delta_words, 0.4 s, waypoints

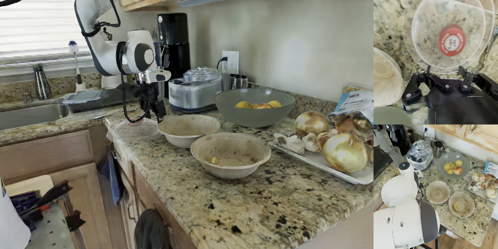R -142 350 942, 7 100 5, -63 0 78, 88. Camera 360, -2 36 93, 100 5 0

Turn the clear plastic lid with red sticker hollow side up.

R left 10 up 44 near 22 tipnear 1 ccw 2 tipright 3 close 40
